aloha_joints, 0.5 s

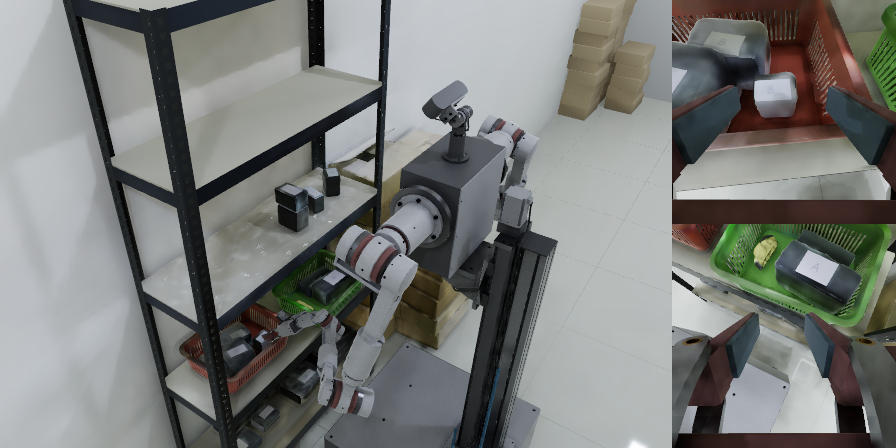R joints 103 -61 -127 -116 21 76 20, 345 -189 -211, 48 23 -84, 43 -90 0, 42. L joints 78 76 -29 -80 28 50 -73, 500 202 -311, 73 -7 -68, -10 -100 0, 72. Camera -543 1270 1145, 48 -67 -56, -81 -59 0
[1.360, 1.329, -0.511, -1.396, 0.495, 0.881, -1.268, 0.92, 1.799, -1.067, -2.222, -2.025, 0.367, 1.320, 0.351, 0.53]

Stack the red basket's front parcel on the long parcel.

[1.316, 1.394, -0.526, -1.211, 0.542, 0.835, -1.373, 0.93, 1.800, -1.076, -2.226, -2.025, 0.357, 1.324, 0.354, 0.54]
